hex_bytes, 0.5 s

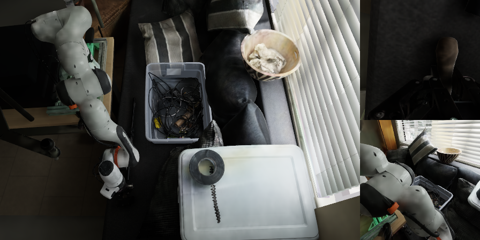R -318 1446 262, 7 98 -16, 97 -3 25, 21. Camera 1149, 0 89 45, 100 0 0

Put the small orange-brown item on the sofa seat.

7FE8017FC800800800F15
